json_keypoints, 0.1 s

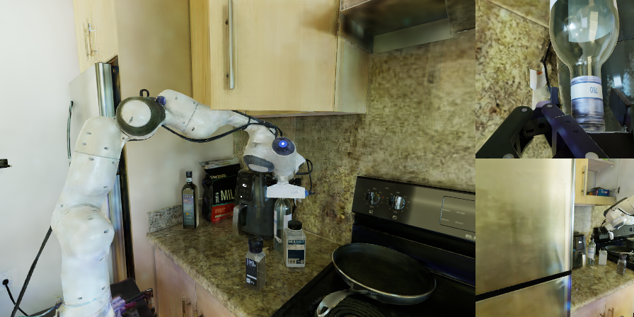R 727 -83 264, 59 48 -64, -64 77 -1, 56. Camera -38 -734 546, 61 78 -14, 78 -62 -1
{"arm": {"points": [655.8, -140.9, 340.9, 750.9, -112.0, 263.8, 702.7, -53.6, 263.4]}}

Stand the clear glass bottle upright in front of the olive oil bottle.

{"arm": {"points": [655.7, -140.8, 340.3, 737.7, -96.5, 262.8, 715.7, -69.3, 262.9]}}
